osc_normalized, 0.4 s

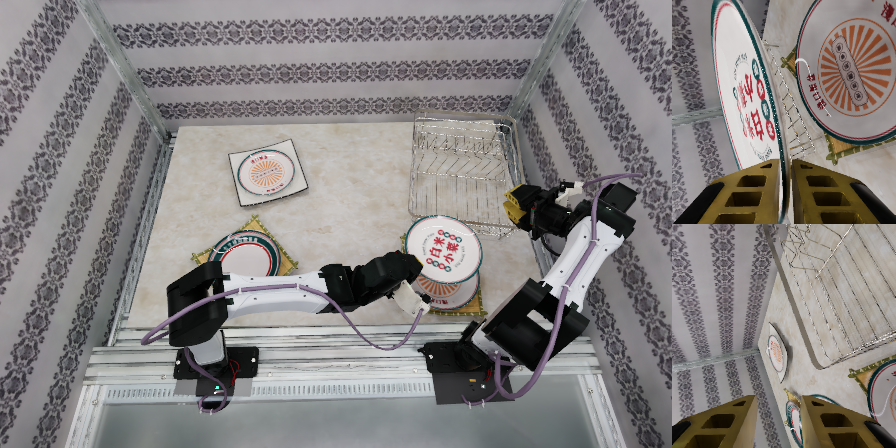R 285 -378 260, 74 52 -43, -36 -25 -90, 23. L 168 -171 174, 47 -72 -51, -27 43 -86, 4. Camera -160 5 952, 49 0 -87, -2 -100 -1

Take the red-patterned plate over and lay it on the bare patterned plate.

[0.002, 0.002, 0.000, 0.000, 0.000, 0.000, 0.53, 0.042, -0.116, -0.279, 0.076, 0.066, -0.073, 1.00]
